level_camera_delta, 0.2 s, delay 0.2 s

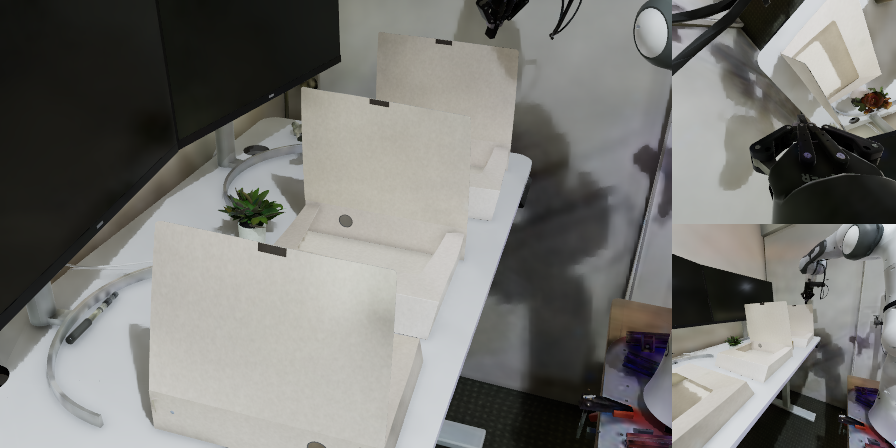R 342 423 1584, -16 94 32, -88 2 -48, 0. Camera 745, 0 50 87, 100 -1 0

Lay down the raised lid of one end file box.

R479543477500495502500
